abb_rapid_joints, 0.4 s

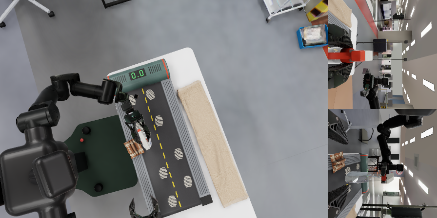R joints 15 -54 0 -94 -54 -17 84, 317 -231 237, 5 100 1, 100 -5 0, 85. L joints -4 39 -12 -119 38 16 -51, 401 24 290, 21 -98 -1, -98 -21 2, 30. Camera 490 21 1477, 4 12 -99, 97 -25 1
T_ROB_R: MoveAbsJ [14.7,-54.2,-0.4,-94.5,-54.0,-17.1,83.6], vmax, fine, tool0;
T_ROB_R: g_MoveTo 84.7;
T_ROB_L: MoveAbsJ [-4.0,39.0,-11.6,-119.2,38.3,15.6,-51.1], vmax, fine, tool0;
T_ROB_L: g_MoveTo 30.0;

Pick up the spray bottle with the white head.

T_ROB_R: MoveAbsJ [11.3,-54.1,2.1,-96.8,-53.0,-14.3,81.6], vmax, fine, tool0;
T_ROB_L: MoveAbsJ [-14.0,33.9,-22.2,-113.6,35.3,16.1,-59.1], vmax, fine, tool0;
T_ROB_L: g_MoveTo 0.0;
